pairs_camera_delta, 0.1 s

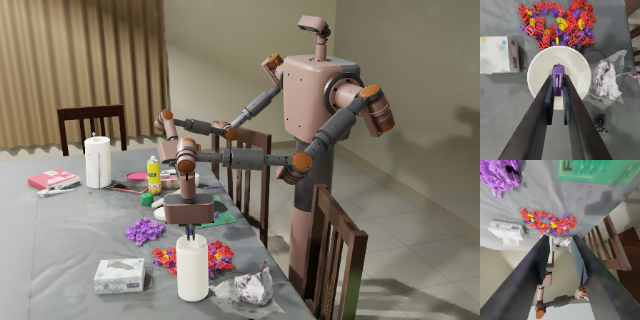R -229 68 1948, 28 89 -36, 92 -14 38, 26. L -152 233 1493, -2 76 64, 100 -2 5, 9. Camera 950, 0 -94 -34

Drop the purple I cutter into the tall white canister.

R: position x=+1 y=+3 z=+0 rotation rx=+0.1 ry=-0.1 rz=+0.0 | L: position x=+0 y=+0 z=+0 grip=+38
